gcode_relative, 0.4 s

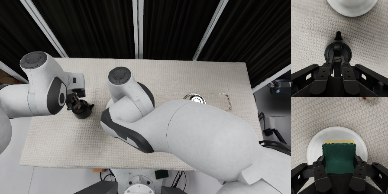R 470 109 78, -1 2 -100, -94 35 2, 52. L 468 330 125, -1 0 -100, -96 -29 1, 13. Camera 238 19 849, 36 0 -93, 9 -100 3

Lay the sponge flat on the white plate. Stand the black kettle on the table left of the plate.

T1 G91 G1 X-0.3 Y-2.3 Z-30.6 A-0.1 B0.1 C0.0 S40.0
T2 G91 G1 X0.2 Y0.0 Z0.8 A0.0 B0.3 C-0.1 S24.1
